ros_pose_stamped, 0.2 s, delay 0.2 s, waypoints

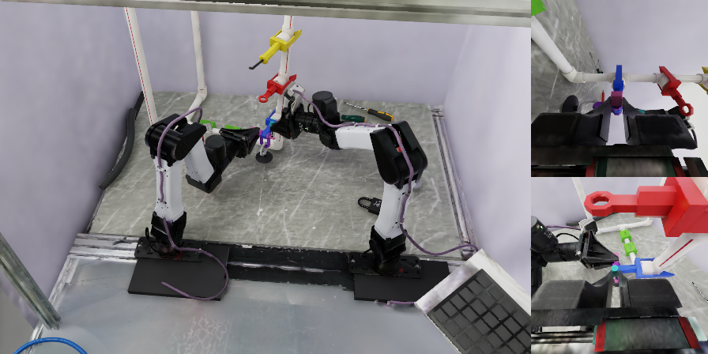R 349 32 204, 40 89 -21, 91 -41 -1, 11. L 371 97 153, 93 -37 1, -2 -1 100, 19. Camera -740 -45 1165, 67 7 -74, 9 -100 -1
right_pose: {position: {x: 0.3487, y: 0.0321, z: 0.2044}, orientation: {x: -0.654, y: -0.418, z: -0.527, w: 0.345}}
right_gripper: {position: 0.0110}
left_pose: {position: {x: 0.3706, y: 0.0966, z: 0.1527}, orientation: {x: 0.585, y: 0.391, z: 0.405, w: 0.584}}
left_gripper: {position: 0.0195}

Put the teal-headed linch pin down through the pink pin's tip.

right_pose: {position: {x: 0.3491, y: 0.0321, z: 0.2032}, orientation: {x: -0.651, y: -0.423, z: -0.531, w: 0.338}}
right_gripper: {position: 0.0000}
left_pose: {position: {x: 0.3706, y: 0.0969, z: 0.1520}, orientation: {x: 0.581, y: 0.395, z: 0.405, w: 0.585}}
left_gripper: {position: 0.0000}
